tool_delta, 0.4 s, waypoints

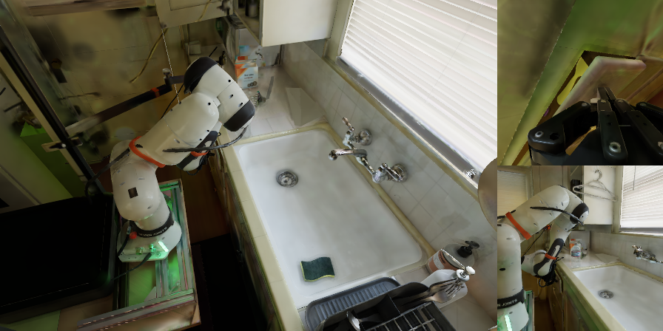R -187 935 930, 55 66 52, -32 74 -59, 0. Camera 1008, 0 74 67, 100 0 0

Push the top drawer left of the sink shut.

R497483511504497501500
